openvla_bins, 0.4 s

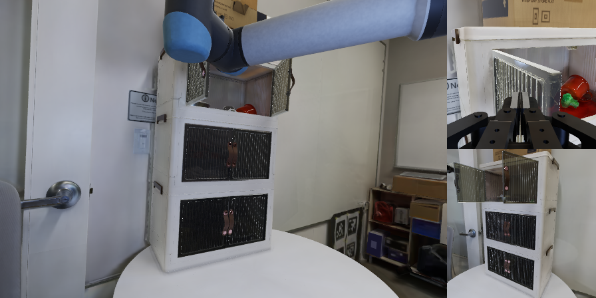R -63 -312 601, -5 -2 100, 100 6 5, 1. Camera 456, 6 -100 -2

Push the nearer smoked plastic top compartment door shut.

140 128 142 128 120 127 1
